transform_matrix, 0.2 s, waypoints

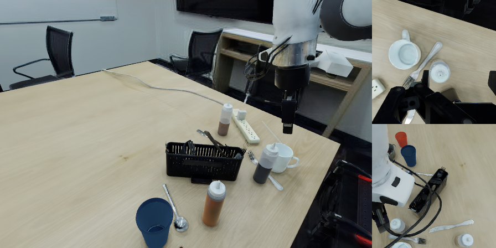R 395 92 262, -28 -5 -96, -18 98 0, 79. Camera 367 607 546, 48 -66 -58, -78 -62 5
matrix: -0.943 -0.179 -0.282 0.395 -0.171 0.984 -0.052 0.092 0.286 -0.001 -0.958 0.262; gripper: 0.079

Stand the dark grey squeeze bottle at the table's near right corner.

matrix: -0.891 -0.320 -0.323 0.420 -0.301 0.947 -0.107 0.091 0.340 0.002 -0.940 0.230; gripper: 0.080
